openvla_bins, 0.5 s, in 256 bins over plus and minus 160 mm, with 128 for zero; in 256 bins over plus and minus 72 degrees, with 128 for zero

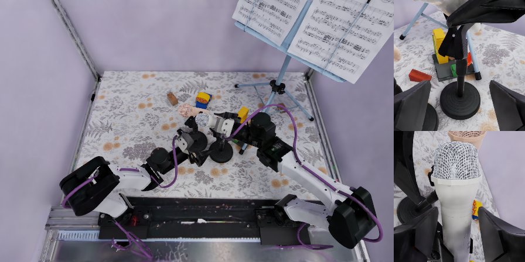R 62 -33 849, -86 -32 39, 28 -95 -16, 52. L 29 44 904, 82 -54 20, 57 70 -43, 75. Camera 989, -1 -50 -87

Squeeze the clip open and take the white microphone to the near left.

128 127 127 128 128 128 126 128 128 128 128 128 128 216
